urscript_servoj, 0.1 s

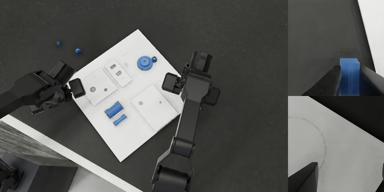R joints 2 128 107 -53 1 2, 498 -234 60, 28 -1 -96, 1 -100 1, 45. L joints -16 98 65 -50 -10 -58, 316 189 50, 15 14 -98, 68 -73 0, 9. Camera 185 -180 897, 27 11 -96, 34 -94 -1
servoj([0.0401, 2.2286, 1.8727, -0.9294, 0.0212, 0.0288]) # right
rq_move(123) # right
servoj([-0.2784, 1.7124, 1.1265, -0.8732, -0.1738, -1.0173]) # left
rq_move(228) # left

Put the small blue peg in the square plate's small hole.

servoj([-0.0954, 2.1441, 1.7772, -1.0360, 0.0037, -0.0050]) # right
rq_move(248) # left
